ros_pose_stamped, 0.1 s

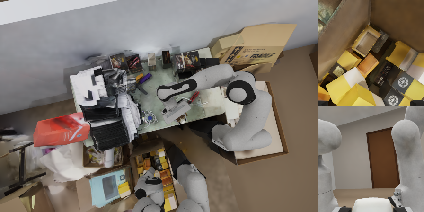R 315 -60 191, -97 22 5, 21 97 -11, 37. L 213 450 -22, -1 0 -100, 5 -100 0, 74. Camera 448 41 1137, 6 -7 -100, -74 -68 1
right_pose: {position: {x: 0.3147, y: -0.0595, z: 0.1914}, orientation: {x: -0.114, y: -0.680, z: -0.039, w: 0.724}}
right_gripper: {position: 0.0374}
left_pose: {position: {x: 0.2132, y: 0.4496, z: -0.0222}, orientation: {x: -1.000, y: -0.026, z: 0.003, w: 0.002}}
left_gripper: {position: 0.0739}

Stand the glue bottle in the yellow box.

right_pose: {position: {x: 0.3218, y: -0.0599, z: 0.1624}, orientation: {x: -0.101, y: -0.692, z: -0.040, w: 0.714}}
right_gripper: {position: 0.0343}
left_pose: {position: {x: 0.2132, y: 0.4496, z: -0.0221}, orientation: {x: -1.000, y: -0.025, z: 0.003, w: 0.002}}
left_gripper: {position: 0.0737}
